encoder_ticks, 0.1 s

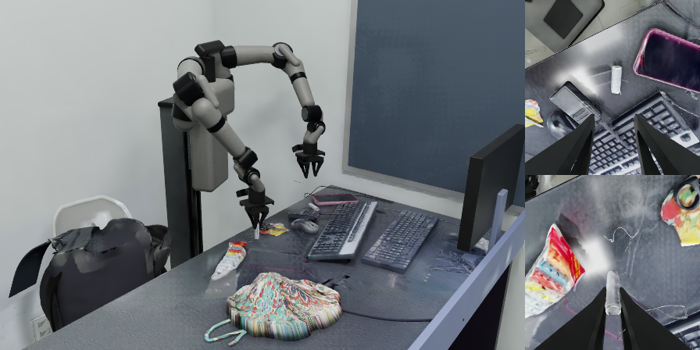R joints -82 60 -117 -107 -24 -3 -38, 269 -237 79, 0 0 -100, 62 78 -1, 13. L joints -95 32 -113 -93 -78 -42 -5, 354 142 144, 5 -2 -100, 67 74 2, 39. Camera 833 -1713 839, -32 88 -34, 94 35 0
1115,2736,721,831,1773,2012,1616,13,971,2410,766,992,1166,1575,1996,39

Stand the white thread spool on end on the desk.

1155,2710,725,857,1763,2027,1638,0,980,2396,766,1020,1142,1541,2034,40
